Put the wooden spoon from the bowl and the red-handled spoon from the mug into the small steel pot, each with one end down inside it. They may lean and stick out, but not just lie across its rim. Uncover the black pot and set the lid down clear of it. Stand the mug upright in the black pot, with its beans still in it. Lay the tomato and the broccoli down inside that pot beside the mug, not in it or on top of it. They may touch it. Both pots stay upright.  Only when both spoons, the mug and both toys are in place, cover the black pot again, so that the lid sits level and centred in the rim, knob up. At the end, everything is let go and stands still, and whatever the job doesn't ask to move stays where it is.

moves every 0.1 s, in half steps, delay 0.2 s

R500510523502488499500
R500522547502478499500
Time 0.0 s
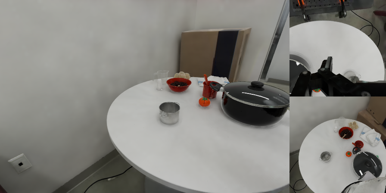C528 R580499316480597489406478472084e627442209

R499542593504456495500
R501558632504440492500
R498570668504426492460
R497578690503418490460
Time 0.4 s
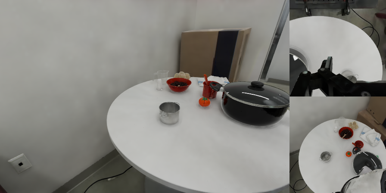C528 R580502322482598489411479460084e626439215

R496582702504412489462
R497582710506410488471
R498582711509410488480
R498580711510410490489
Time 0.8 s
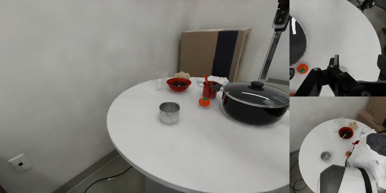C528 R580514346489599487433483428059e620430239

R499578710510408493500
R498578711511408494500
R495580711510410497500
R491582712510410500500
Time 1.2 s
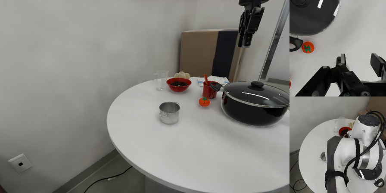C528 R580529377499600490477490403043e605431269

R492588710508412501500
R494592709510412503500
R493596695508420504500
R491596679508428507500
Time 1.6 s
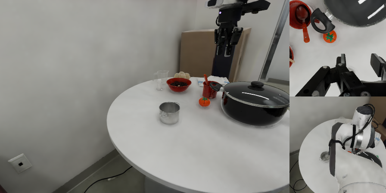C528 R580539400502600495516495401043e595439289

R488586638505446506500
R489576606505460506500
R487546570504476505500
R486520545504486505500
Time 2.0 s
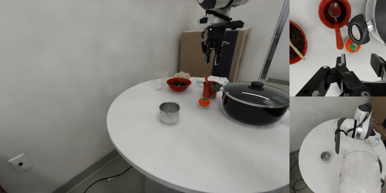C528 R581554422502600498548497412043e591453308

R487500530504492505500
R487492520504496505500
R491492514502498506500
R491496512502498506500
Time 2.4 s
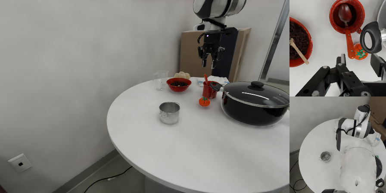C528 R580559427503600499553498416043e590460313

R493500508
R496502505
R498504504
hold
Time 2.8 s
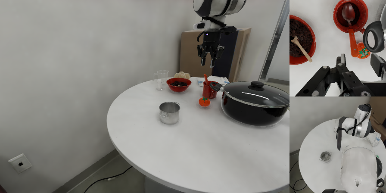C528 R579558428500600500554499416043e590460314

hold
hold
hold
hold
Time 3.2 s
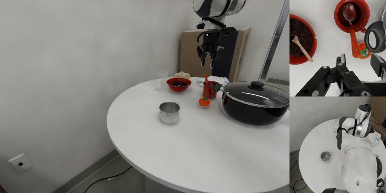C528 R579558429500600500554500416043e591460314

R501520494500490500500
R502542489500480500500
R503568490500482500500
R504586489500488500500
R504580489
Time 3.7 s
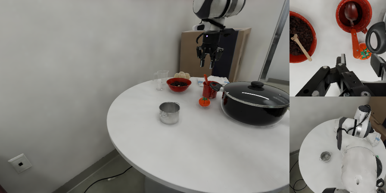C528 R579561429499600500559500419043e590461315

R504568489
R503546490
R501532492
R501516492
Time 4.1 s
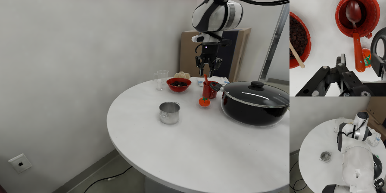C528 R579572429500600499562499421043e590465317

R501508492
R501502492
R500500490
R500502490500500500460
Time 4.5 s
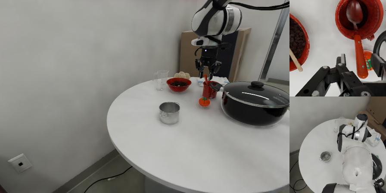C528 R579575429500600499562499421043e590466318

R500502490500500500460
R500502490500500500460
R501500492500500500468
R501496492500500500477
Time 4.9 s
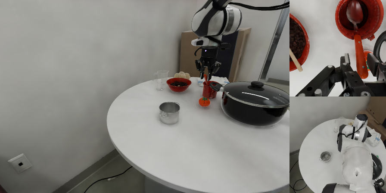C528 R579576429500600499562500421023e590466318

R500494493500500500483
R501494494500500500484
R501494494500500500484
R499496496
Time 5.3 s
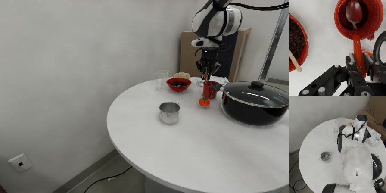C528 R579576428500600500562500421016e590466318

R499496498
hold
hold
hold
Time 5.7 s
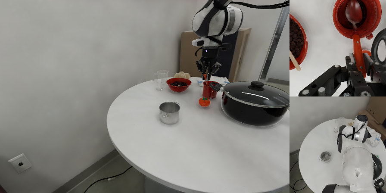C528 R579576427499600499562500421016e590465317

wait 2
R500478500
R496456498
R492412493
R490378487
R485362476496502498490
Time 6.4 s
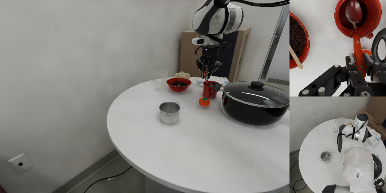C528 R578571429499600501562502421016e591463316

R481362472495506496490
R447388455495520494490
R413414440494534492490
R377450425494548489490
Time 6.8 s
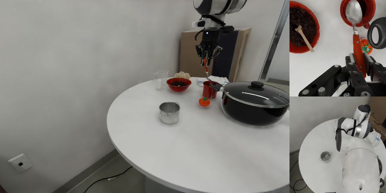C528 R574551426496600502561504421016e590456310

R355476413494556489490
R351496407496560488490
R355506409496562488490
R359512415499564488490
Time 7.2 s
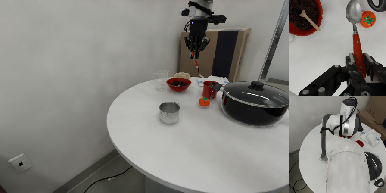C528 R554545417497600501544502410016e586451304

R363514423500566490490
R362518428502566489490
R360524432502566489490
R373534443502560489490
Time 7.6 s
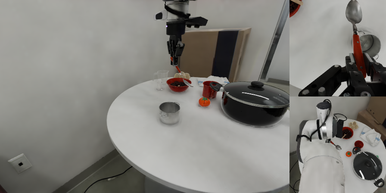C528 R528547403500600499516499401016e577450298

R385544456502554489490
R418552481503542490490
R443556500504532492490
R469542518504522492490
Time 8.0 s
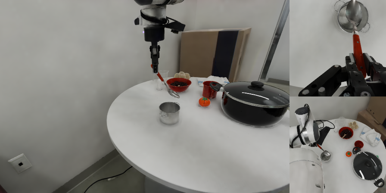C528 R507550389502600497490497401016e570451295

R485526526505514494490
R492510529505510494490
R493502528504508495490
R495502526504508495490
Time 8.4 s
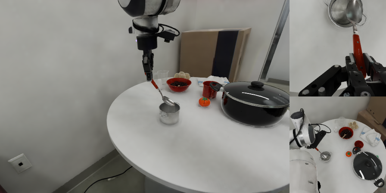C528 R503556387503600497481497402016e567454295

R496504525504508495490
R498504521504506495490
R500502517502504496490
R500498510
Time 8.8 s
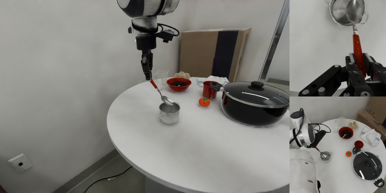C528 R502556389503600498479499402016e566455296

R502494503
R503494498
R504494495
R504498495
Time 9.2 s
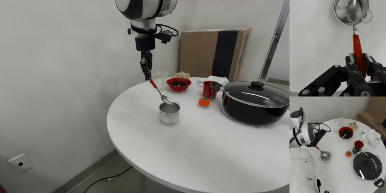C528 R501557391505600499477500403016e565457297

R504498495
R502500496
R502498496
R502498496
R502498496
R502498496
R502498496
R502498496
R502498496
R502500496
R502498496
R502500496
R505518496
R506538495
R509562496
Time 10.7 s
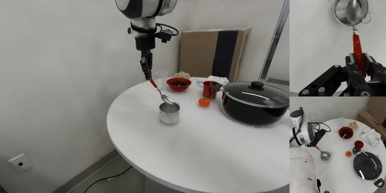C528 R502557391505600498477500403016e565457297

R508580501
R503582508
R500578510
R495564514505498504490
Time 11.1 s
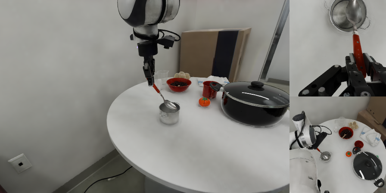C528 R505565388507600497477498403016e565457297

R492554516504498505490
R489542516504496505490
R489536516504496505490
R489528516504496505490
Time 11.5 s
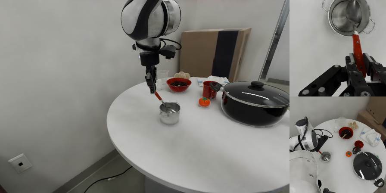C528 R506572388507600497477499403016e564459298

R488522517504498505490
R488518517504498505490
R488516517504498505490
R488516517504498505490
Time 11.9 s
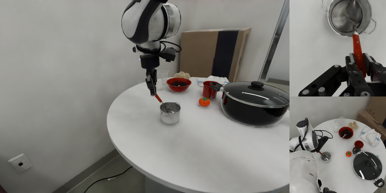C528 R506573388507600497477499403016e563459299

R488516517504498505490
R489516516504498505490
R491512512
R493506508
R495500504
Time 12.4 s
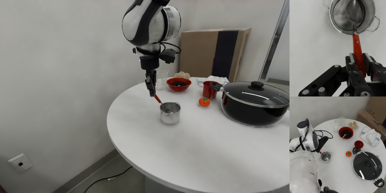C528 R505575389506600498477500403016e563460299

R495496504
R497496502
R497496502
hold
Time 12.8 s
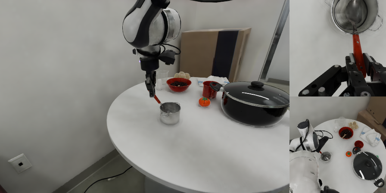C528 R505576390505600499478500403016e563461300

hold
hold
hold
hold
hold
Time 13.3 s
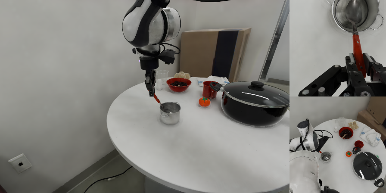C528 R505575390505600499478500403016e563461300

hold
R500500497499500498520
R500498497499500498520
R502476496499500498520
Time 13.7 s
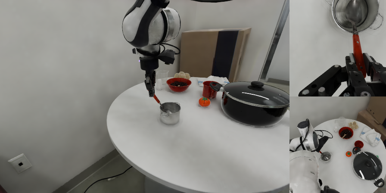C528 R505575390505600499478500403016e563461300

R502452496499500498513
R508426504500504500500
R516406508500510503500
R543414538503534508500
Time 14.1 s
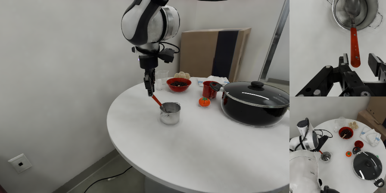C528 R504573391505600499478500403036e563461300

R567434563504558512500
R590468590506580515500
R600496608509594518500
R600518620516600518500
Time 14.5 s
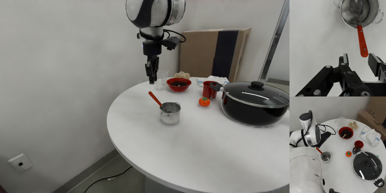C528 R509562398499600500463500407036e567458300

R596534628520604517500
R591548629522604513500
R587554630524606512500
R588558634526606508500
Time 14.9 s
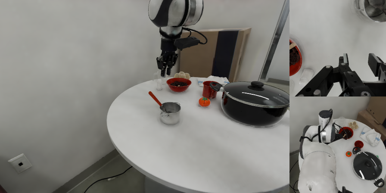C528 R525563416492599508424499436036e571460305

R587558640529606506500
R579562633528596501500
R570564625527588500500
R548564599523566498500
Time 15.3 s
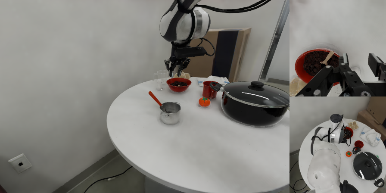C528 R540571434496597522402499483036e570468311

R529560576520548497500
R510538550516530498500
R501516534512518499500
R498498524510510500500
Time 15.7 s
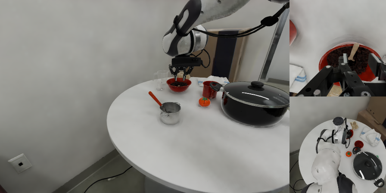C528 R549582446505595530401501514036e568481317

R499488518507508500500
R502488513507506500500
R503490510507506500500
R502496506504504499500
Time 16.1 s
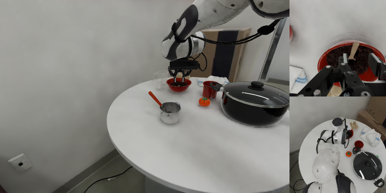C528 R548583449506595531402500518036e567485318

hold
hold
hold
hold
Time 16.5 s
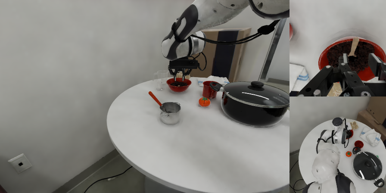C528 R549583450506594533402500520036e567485318

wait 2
R503518508
R504538515500496500500
R504556522
R504568529
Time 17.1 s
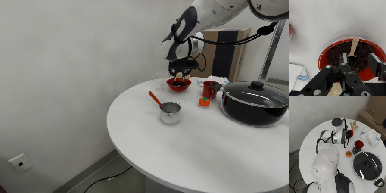C528 R549584450507594533402500520036e566487318

R501562532
R498554531
R496538528
R494528525
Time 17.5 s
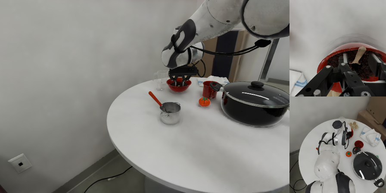C528 R550592452509594533402502519036e567493320

R493516520
R492508513
R493502510
R493500508498500507500
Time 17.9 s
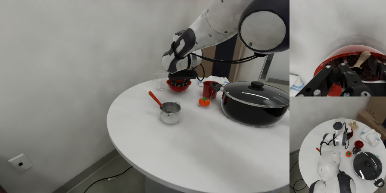C528 R550597454509594534402502519036e568498322

R495500506496500505464
R496502505496500505464
R500504503498500504466
R502504499497500502475
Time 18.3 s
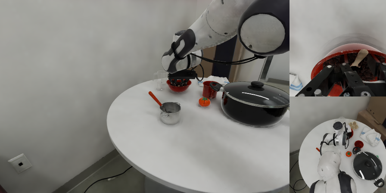C528 R549597455507593535402501519024e569499323

R499502496497500500484
R498502494497498500488
R498502494497498500488
R499502496499498498488
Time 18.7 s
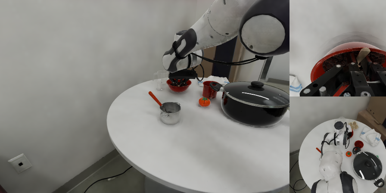C528 R550597456506594534402499519011e570500323

R500502497
R500502497
R500502497
R500502497
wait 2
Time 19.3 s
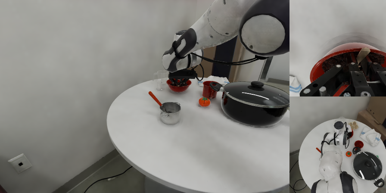C528 R549597456506594534402499519011e570500323

hold
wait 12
R499482486493502500490
R498462477487502502490
R497444472475500506490
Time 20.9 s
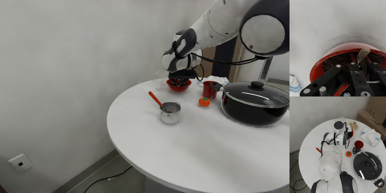C528 R549597455506594534402500518011e570500323

R498428477466500511490
R494402482469496525490
R490384490475494541490
R478380454471498544490
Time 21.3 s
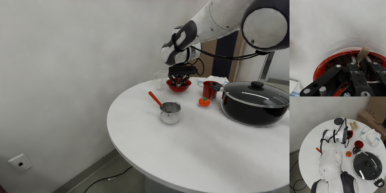C528 R549593450506598521402502519011e571497323

R461378411460500540490
R444390367449502525490
R431404340441502514490
R428422327438502501490
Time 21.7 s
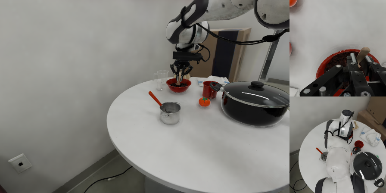C528 R545578439489599499402490519011e577489324

R431434324440502490490
R439446344460504490490
R457460395481504492490
R461462387494506495490
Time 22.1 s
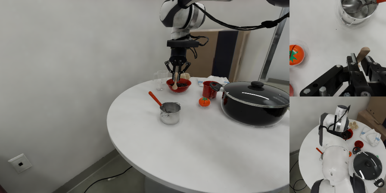C528 R535570414490595469402496519011e576483321

R468466377498508497490
R467472365502510499490
R476488388504510499490
R487504412506510501490
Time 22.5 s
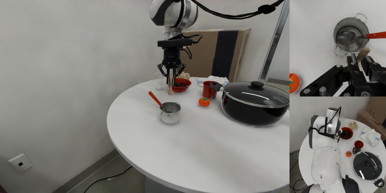C528 R526568397494592461402501518011e571474315

R503504450508510501490
R510498480508510501490
R511488502510510503490
R507482512510508503490
